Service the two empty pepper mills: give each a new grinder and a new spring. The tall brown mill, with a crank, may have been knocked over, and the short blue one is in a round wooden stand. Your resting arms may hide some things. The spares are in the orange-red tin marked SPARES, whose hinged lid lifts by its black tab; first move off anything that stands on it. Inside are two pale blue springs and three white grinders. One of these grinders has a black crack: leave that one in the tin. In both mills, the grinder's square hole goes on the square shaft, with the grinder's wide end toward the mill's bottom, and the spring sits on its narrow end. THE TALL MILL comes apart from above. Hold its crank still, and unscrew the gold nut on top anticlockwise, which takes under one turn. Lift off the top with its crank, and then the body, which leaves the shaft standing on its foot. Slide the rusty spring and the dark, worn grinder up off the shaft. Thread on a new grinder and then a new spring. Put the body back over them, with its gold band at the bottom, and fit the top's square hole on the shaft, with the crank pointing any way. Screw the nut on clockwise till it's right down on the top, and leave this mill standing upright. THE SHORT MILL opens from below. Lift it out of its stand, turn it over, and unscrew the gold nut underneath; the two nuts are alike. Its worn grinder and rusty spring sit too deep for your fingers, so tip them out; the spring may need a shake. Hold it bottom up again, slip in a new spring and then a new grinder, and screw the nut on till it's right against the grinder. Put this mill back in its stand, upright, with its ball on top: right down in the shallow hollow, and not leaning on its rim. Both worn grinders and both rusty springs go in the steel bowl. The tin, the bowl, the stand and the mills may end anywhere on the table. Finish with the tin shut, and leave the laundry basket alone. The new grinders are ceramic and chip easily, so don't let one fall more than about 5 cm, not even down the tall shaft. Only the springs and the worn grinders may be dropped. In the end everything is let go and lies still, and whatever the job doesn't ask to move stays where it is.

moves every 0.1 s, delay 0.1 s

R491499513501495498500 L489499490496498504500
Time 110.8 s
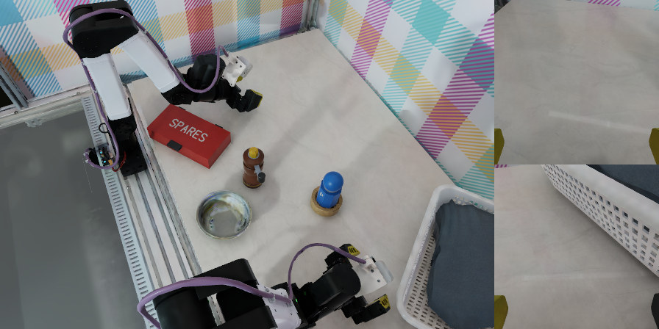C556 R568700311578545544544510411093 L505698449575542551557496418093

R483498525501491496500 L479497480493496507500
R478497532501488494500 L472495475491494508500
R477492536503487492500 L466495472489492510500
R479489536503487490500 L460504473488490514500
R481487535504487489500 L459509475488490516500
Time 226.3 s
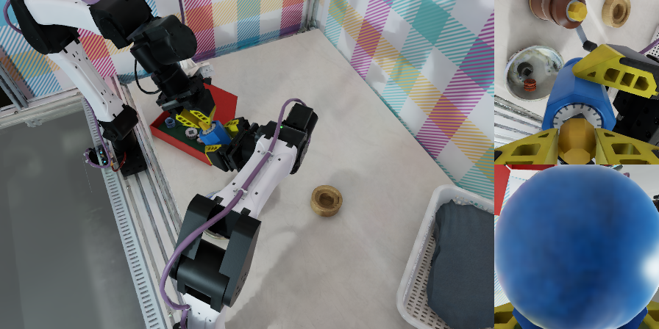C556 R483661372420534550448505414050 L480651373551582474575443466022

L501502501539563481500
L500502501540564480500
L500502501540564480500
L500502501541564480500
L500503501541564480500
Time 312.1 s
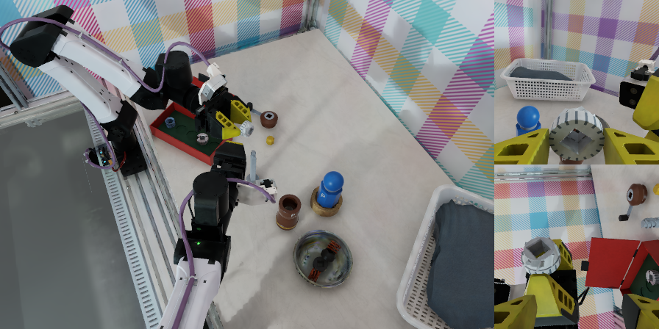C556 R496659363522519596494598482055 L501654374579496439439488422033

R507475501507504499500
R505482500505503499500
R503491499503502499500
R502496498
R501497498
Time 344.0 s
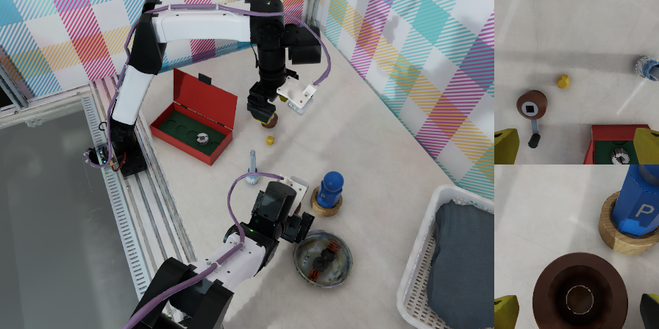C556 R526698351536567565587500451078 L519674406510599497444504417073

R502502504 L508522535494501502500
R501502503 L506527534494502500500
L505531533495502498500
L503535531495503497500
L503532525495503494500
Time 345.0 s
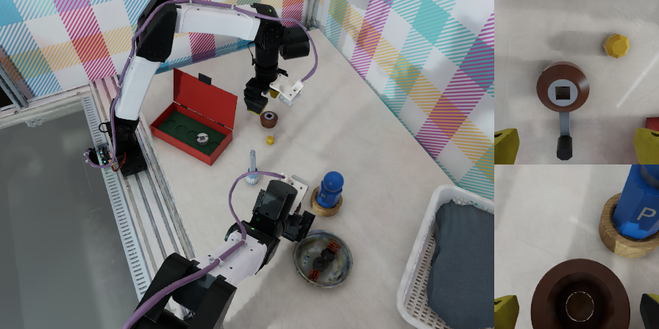C556 R527699352536567565587501451078 L515696429505600493445497417073

L509503504498502490500
L506504502497502491500
L506503502497501492500
L506501502497501492500
L506500502498501492500
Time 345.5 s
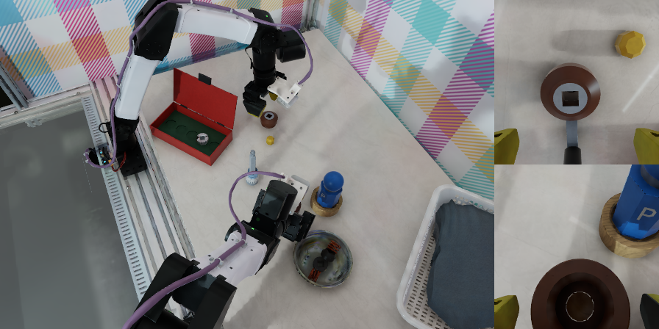C556 R527699352536567565587501451078 L515700430508599493443498418073

L504501502498501493500
L504500501497500493500
L505497501497500493500
L505494501498500493500
L505493501498500494500
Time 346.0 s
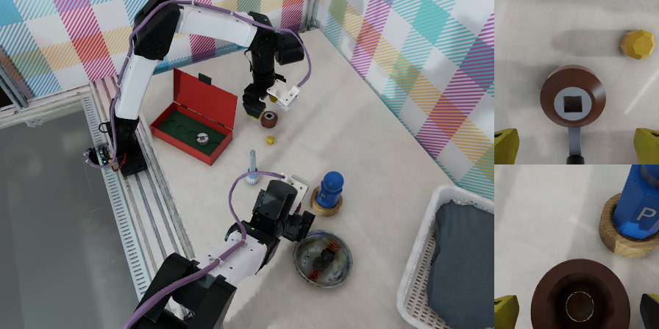C556 R527699352536567565587501451078 L515702430509599493443499418073

L504493500497500494500
L504493500497500494500
L503494500498500495500
L503496500499500497500
L502499499
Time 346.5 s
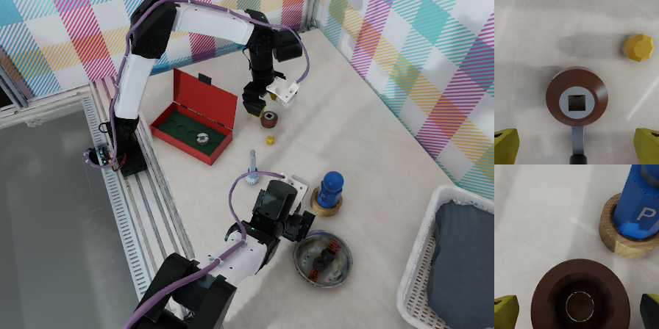C556 R527699352536567565587501451078 L516700431513599491443500418073

hold
hold
hold
hold
R500500500500500500467 L502511498
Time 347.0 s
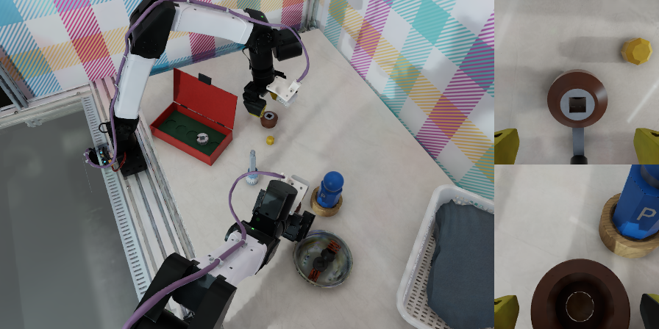C556 R527699352536567565587501451078 L516700430514599491443500418073

R500500500500500500467 L505521496500498500500
R500500500500500500482 L506526496
R500500500500500500494 L506529495
R500500500500500500494 L508529497
R500500500500500500494 L507533496499498502500
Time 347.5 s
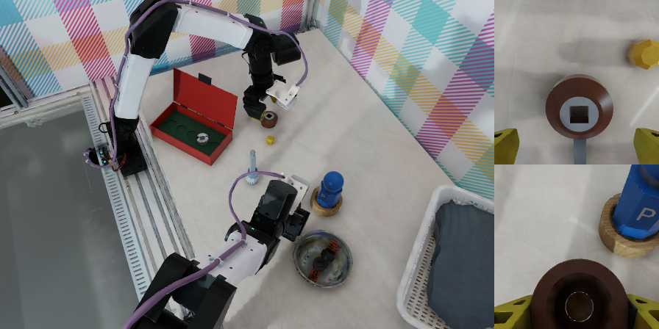C556 R527699352536567565587501451052 L517704431517598491443503418073

R500500500500500500504 L505529495499498503500
L503526494499498504500
R500485499 L501520494499498504500
R500471499 L501518494499498504500
R494458498 L500518494499498505500
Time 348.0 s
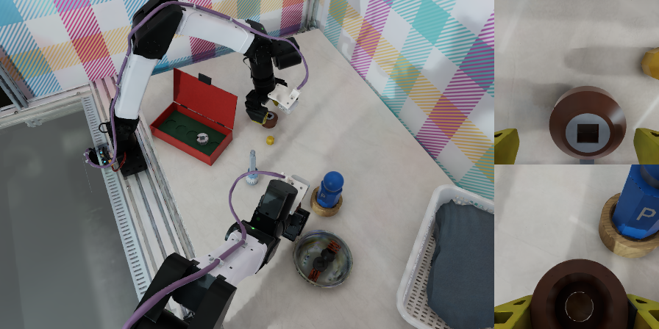C556 R527698352536567564587501451052 L518707431518598492443504418073

R487449497 L499518494499498505500
R482450494 L499515495499499504500
R477457494 L500508498
R476463494496502501500
R476464494496503501500
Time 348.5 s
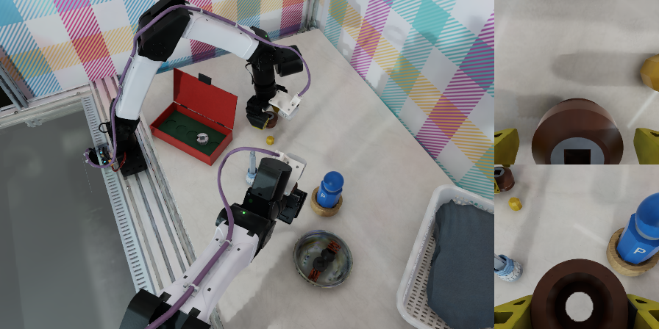C556 R521679355535565568588502453052 L518712429515598491444500417073

R476464498497503501500
R477465501497504500500
R477465505498504500500
R479471511498505500500
R481480517496505500500
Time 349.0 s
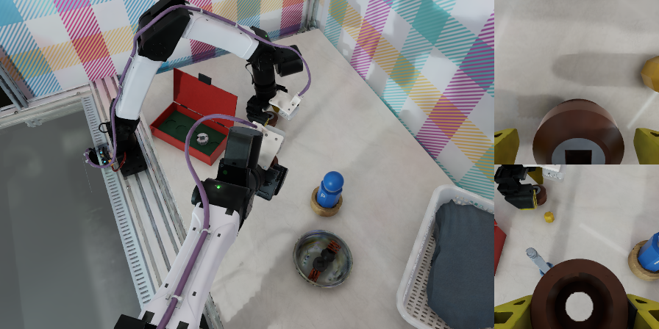C556 R509663361533564570589504455052 L518712429515598491445500417073

R483489521495505500500
R490495523495505499500
R497495522496506498500
R502495519497506498500
R503496516498505498500
